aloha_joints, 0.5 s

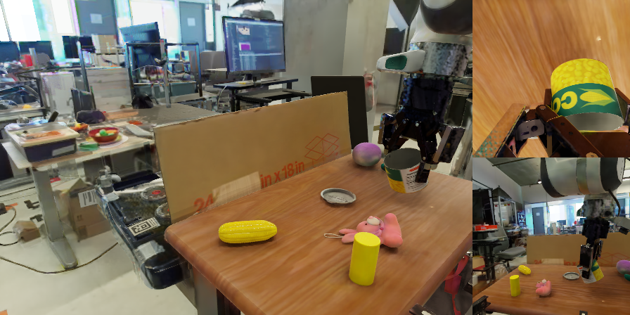R joints -42 26 24 -131 -3 153 -92, 507 -126 65, 2 15 -99, -97 26 2, 65. Camera 264 424 285, 77 -55 -33, -59 -81 -2
[-0.732, 0.445, 0.419, -2.288, -0.051, 2.673, -1.607, 0.73]

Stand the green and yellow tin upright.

[-1.236, 0.599, 0.776, -2.350, 0.387, 2.667, -2.109, 0.27]
